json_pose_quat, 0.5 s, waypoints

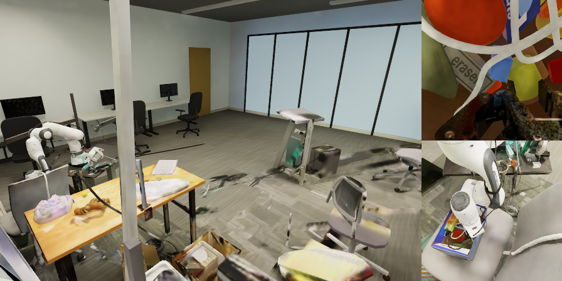R 468 -78 -321, -4 4 -100, -96 29 4, 31. Camera 2013 1873 1003, -93 -17 -34, -18 98 0
{"arm": {"position": [0.468, -0.078, -0.321], "rotation": [0.003, 0.596, -0.803, -0.026], "gripper": 0.031}}

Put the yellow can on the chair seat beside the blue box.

{"arm": {"position": [0.473, -0.079, -0.312], "rotation": [0.037, 0.601, -0.795, -0.073], "gripper": 0.000}}
